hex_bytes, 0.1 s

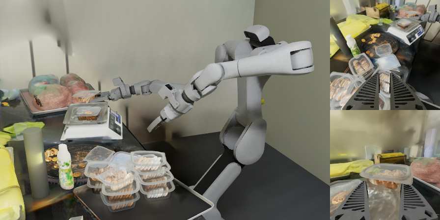R -446 676 2060, -98 20 -4, -4 1 100, 94. L -51 578 1368, -57 71 43, 60 0 80, 28. Base. Camera 859, 0 34 94, 100 0 0

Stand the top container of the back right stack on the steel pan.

7668238197FC7F47F98E6800800800800800800C02800800800
